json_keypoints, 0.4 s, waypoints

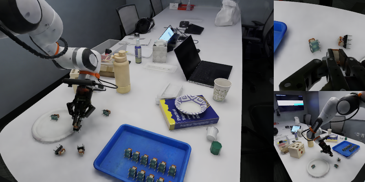R 439 93 93, -80 -15 -58, -17 98 -2, 15. Camera 20 -385 641, 76 34 -56, 38 -92 -4
{"arm": {"points": [534.4, 110.8, 162.9, 441.8, 75.4, 93.1, 435.6, 109.9, 92.6]}}

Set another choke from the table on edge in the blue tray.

{"arm": {"points": [513.3, 72.2, 193.5, 420.3, 48.8, 120.6, 424.0, 67.1, 112.9]}}
